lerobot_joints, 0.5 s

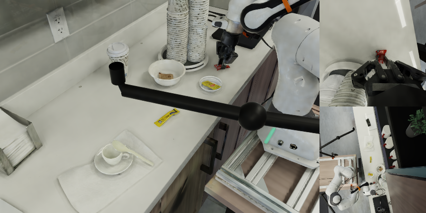R joints 63 -55 -111 -141 -71 135 -54, 366 -232 15, 7 13 -99, -89 45 0, 27. Camera -125 732 729, 49 -55 -68, -75 -66 -2
{"j1.pos": 63.2, "j2.pos": -54.6, "j3.pos": -110.7, "j4.pos": -141.5, "j5.pos": -70.8, "j6.pos": 135.1, "j7.pos": -54.2, "grip.pos": 31}

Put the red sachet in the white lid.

{"j1.pos": 53.1, "j2.pos": -48.6, "j3.pos": -100.3, "j4.pos": -149.4, "j5.pos": -66.7, "j6.pos": 137.3, "j7.pos": -35.4, "grip.pos": 0}
